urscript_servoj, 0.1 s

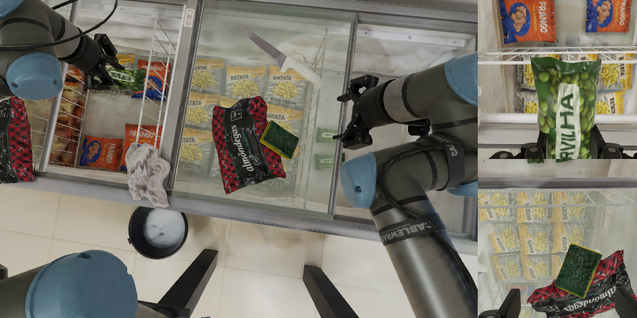R joints -67 -114 -85 -62 109 114, 645 -84 677, -1 34 -94, -100 0 1, 88. L joints -62 -125 -68 -82 82 -62, 701 486 633, 0 -14 -99, 100 0 0, 40. Camera 462 83 1343, 9 7 -99, 14 -99 -6
servoj([-1.1762, -1.9907, -1.4767, -1.0882, 1.9061, 1.9963]) # right
rq_move(0) # right
servoj([-1.0878, -2.1845, -1.1851, -1.4300, 1.4357, -1.0833]) # left
rq_move(140) # left

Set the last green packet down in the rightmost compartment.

servoj([-1.0691, -2.0206, -1.4195, -1.0793, 1.8871, 2.1072]) # right
rq_move(1) # right
servoj([-1.1473, -2.0962, -1.3115, -1.4110, 1.3729, -1.1370]) # left
rq_move(255) # left
